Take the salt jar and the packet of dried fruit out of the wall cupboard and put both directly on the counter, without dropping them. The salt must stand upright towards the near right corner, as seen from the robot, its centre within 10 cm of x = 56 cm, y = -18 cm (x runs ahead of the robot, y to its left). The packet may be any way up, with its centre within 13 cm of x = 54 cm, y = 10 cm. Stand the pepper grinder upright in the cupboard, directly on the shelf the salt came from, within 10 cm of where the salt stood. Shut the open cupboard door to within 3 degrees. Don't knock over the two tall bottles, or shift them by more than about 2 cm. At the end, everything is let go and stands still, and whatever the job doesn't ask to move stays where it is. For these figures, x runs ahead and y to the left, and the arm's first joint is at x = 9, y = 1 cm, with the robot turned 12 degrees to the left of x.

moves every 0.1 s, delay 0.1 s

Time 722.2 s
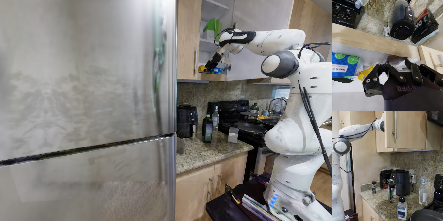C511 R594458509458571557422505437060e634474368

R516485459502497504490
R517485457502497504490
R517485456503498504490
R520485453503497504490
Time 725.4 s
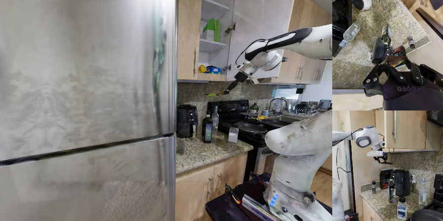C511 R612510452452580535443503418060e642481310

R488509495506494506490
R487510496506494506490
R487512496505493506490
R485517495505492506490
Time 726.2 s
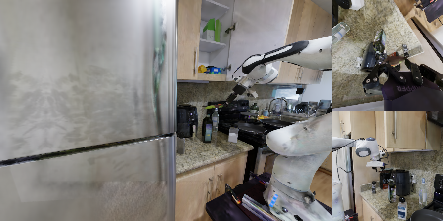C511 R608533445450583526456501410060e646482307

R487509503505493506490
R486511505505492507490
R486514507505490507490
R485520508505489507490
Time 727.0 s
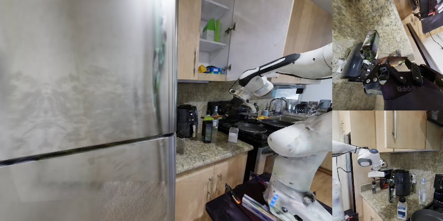C511 R604554439445583514476501403060e650481312

R487516517504491506490
R488518518504492506490
R488520519504493506490
R488526519504492506490
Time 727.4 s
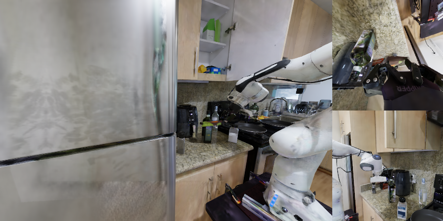C511 R602565438443582507488500401060e652478320

R490518519504495505490
R491521520504497505490
R492524521504498504490
R492529521504499504490
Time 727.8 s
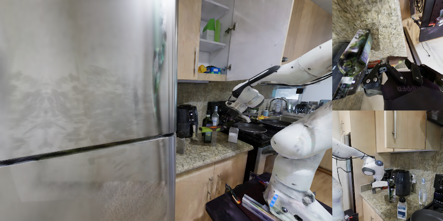C511 R600576438442581502496499400060e652475328

R494521521504500504490
R495524522504501504490
R495526523504502504490
R496532523504503503490
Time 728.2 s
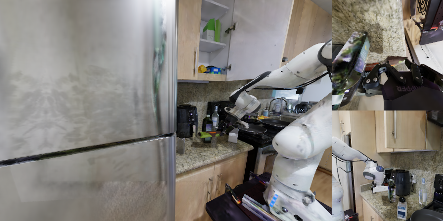C511 R600587437440580500500499400060e651473336

R497525523504503502490
R498528523504503502490
R497530524504503502490
R498535524504503502490
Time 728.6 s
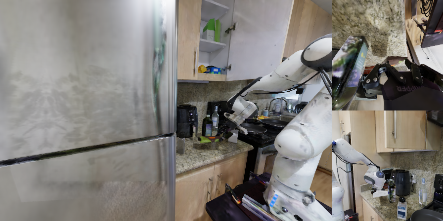C511 R599598437439579500500499400060e648472346

R499528524504503501490
R500527525504503500490
R500523527504503500490
R499519530505504500490
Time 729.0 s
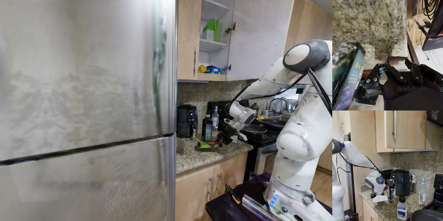C511 R599609435438579499500499400060e643472356

R500517530505504500490
R500513530505503499490
R500510530505503499490
R500507530505503500490
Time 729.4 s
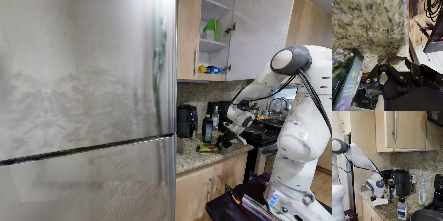C511 R599616435438579499500499400060e638473363

R499505530505503500490
R499502529505503500490
R498501529504503500490
R498501528504503501490
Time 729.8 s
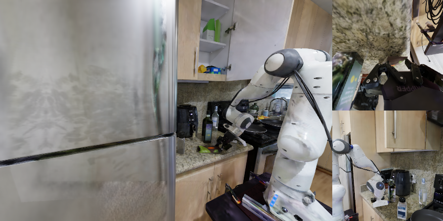C511 R599620436439579499500499400060e635473367

R498501528504503501490
R498500527504503501490
R498498527504503501490
R497496527504503501490
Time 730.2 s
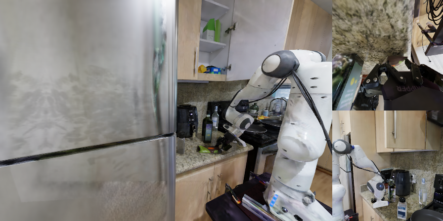C511 R599621436439579500500499400060e634474369

R497495526504503501490
R497494526504503501490
R498495523504502501490
R498496516
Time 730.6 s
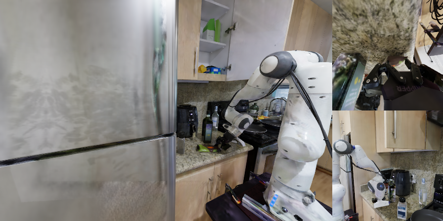C511 R599621440439579502498501400060e633474370

R499498508
R499499501
R499499498
R499499497
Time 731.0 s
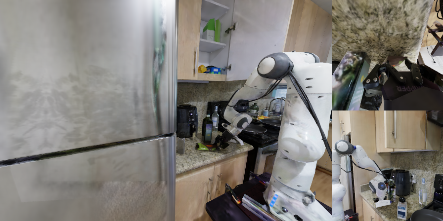C511 R599620444439579504497504400060e632475371

R500498497
R500498497
R500499497
R500499498
R500499498
R500499498
R500499498
R500498499
R500498499
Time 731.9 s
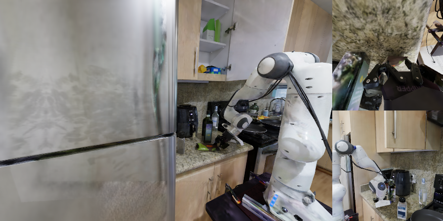C511 R599621443438579504497503400060e632475371

R500498500
R500498500
R500498500500500500528
R500498500500500500528
R500498500500500500528
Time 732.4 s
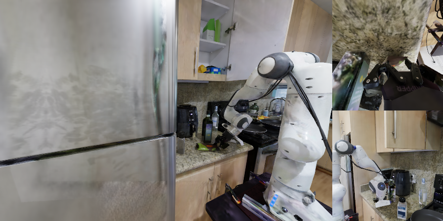C511 R598620443438579504497503400063e632475371

R501499499500500500522
R501500499499500499513
R501501499
R502501499
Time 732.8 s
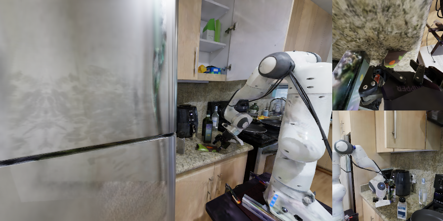C511 R598620443438578505497504400088e633474371

R502502500
R502502500
R501501500
hold
hold
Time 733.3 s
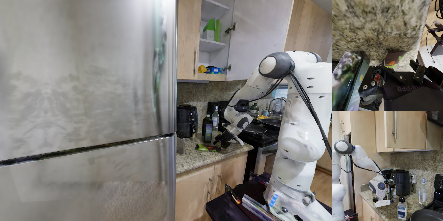C511 R599620443438578504497503400088e633474371

hold
R500485501
R500469501
R493450500501501503500
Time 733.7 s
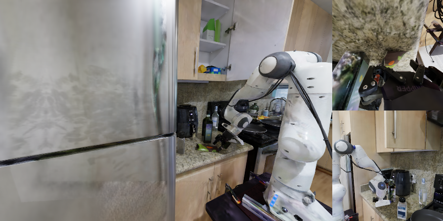C511 R599619442439579502498501400088e634474369

R486436498502503507500
R470437490502504514500
R457443482502505520500
R450456477501504522500
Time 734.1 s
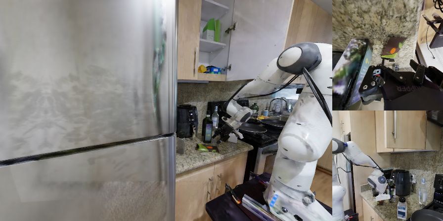C511 R595604444434575505496502400088e642472358

R448467478500504522500
R450475481500502520500
R450480484501501519500
R449482488502501518500
